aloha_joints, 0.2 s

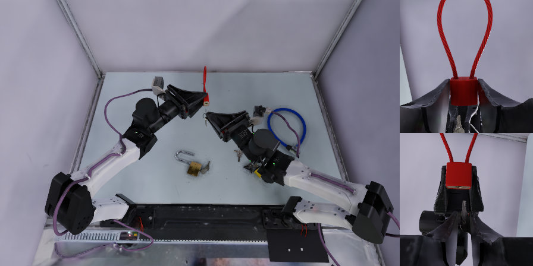R joints 55 62 41 26 19 82, 247 -2 339, 82 57 9, 15 -5 -99, 14. L joints -31 71 49 27 16 -86, 307 27 354, 68 -73 10, -13 1 99, 32. Camera -186 26 966, 51 1 -86, 1 -100 0
[-0.536, 1.236, 0.857, 0.464, 0.284, -1.497, 0.38, 0.955, 1.080, 0.718, 0.446, 0.338, 1.424, 0.16]

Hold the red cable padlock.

[-0.538, 1.237, 0.857, 0.453, 0.278, -1.490, 0.00, 0.953, 1.077, 0.716, 0.455, 0.339, 1.422, 0.00]
